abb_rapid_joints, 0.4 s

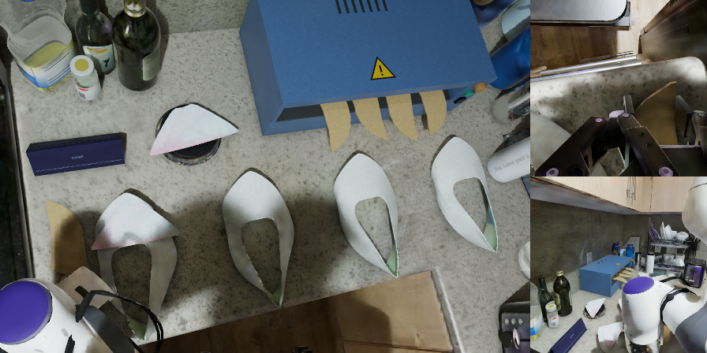R joints 41 20 7 -144 1 157 45, 277 322 20, -12 -5 -99, -2 100 -5, 41. Camera 301 203 953, 27 -23 -94, -6 -97 22
MoveAbsJ [40.6,20.2,6.7,-144.4,0.7,157.3,44.7], vmax, fine, tool0;
g_MoveTo 41.0;

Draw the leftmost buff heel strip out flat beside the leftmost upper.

MoveAbsJ [40.2,20.4,6.9,-144.2,0.7,157.3,44.5], vmax, fine, tool0;
g_MoveTo 1.0;
